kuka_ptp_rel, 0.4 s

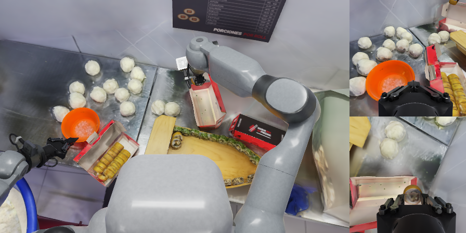R joints 48 67 -100 71 35 -27 -53, 655 -129 184, 27 -3 -96, 94 22 26, 36. L joints 144 -12 -86 -112 -59 13 21, 409 345 146, 61 -46 -64, -60 -80 0, 0. Camera -22 -46 1253, 43 1 -90, 0 -100 -1

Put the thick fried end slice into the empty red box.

R: PTP_REL {A1 -1.22, A2 -0.26, A3 0.01, A4 -0.24, A5 -0.40, A6 0.24, A7 0.89}
R: GRIP(34.0)
